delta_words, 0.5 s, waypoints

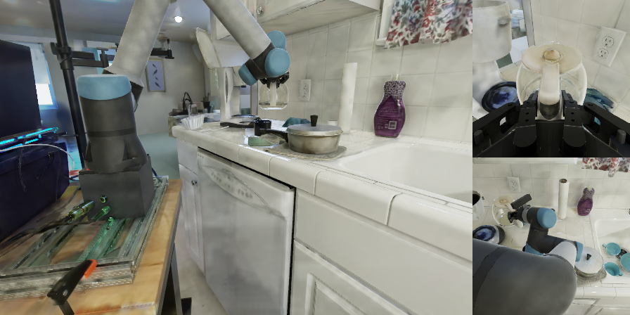R 171 -25 1116, 12 47 87, 99 0 -14, 28. Camera 184, -1 28 96, 100 2 0

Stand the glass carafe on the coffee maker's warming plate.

R left 56 down 39 away 45 tipnear 1 close 28
